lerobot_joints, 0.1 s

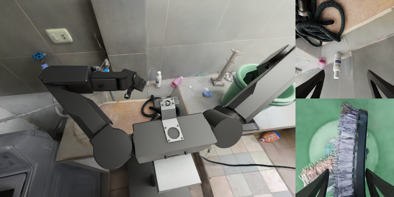R joints 40 126 32 -72 56 -29 -49, 355 -649 110, -28 -7 -96, 0 100 -8, 63. L joints 105 -36 -98 129 -69 -56 52, 491 79 218, 34 -25 -91, 57 82 0, 74. Torso joints 12. Base. Camera -13 107 781, 58 -10 -81, -18 -98 0
{"right_j1.pos": 40.3, "right_j2.pos": 126.2, "right_j3.pos": 32.0, "right_j4.pos": -72.4, "right_j5.pos": 56.4, "right_j6.pos": -29.3, "right_j7.pos": -48.8, "right_grip.pos": 63, "left_j1.pos": 105.3, "left_j2.pos": -35.7, "left_j3.pos": -97.8, "left_j4.pos": 129.3, "left_j5.pos": -68.7, "left_j6.pos": -56.3, "left_j7.pos": 52.1, "left_grip.pos": 74, "t1.pos": 12.2, "forward.pos": 0.0, "left.pos": 0.0, "turn_left.pos": 0.0}

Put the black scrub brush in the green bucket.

{"right_j1.pos": 36.3, "right_j2.pos": 127.5, "right_j3.pos": 34.9, "right_j4.pos": -73.0, "right_j5.pos": 55.5, "right_j6.pos": -31.0, "right_j7.pos": -50.9, "right_grip.pos": 64, "left_j1.pos": 105.3, "left_j2.pos": -35.7, "left_j3.pos": -97.8, "left_j4.pos": 129.3, "left_j5.pos": -68.7, "left_j6.pos": -56.3, "left_j7.pos": 52.1, "left_grip.pos": 74, "t1.pos": 12.2, "forward.pos": 0.0, "left.pos": 0.0, "turn_left.pos": 0.0}
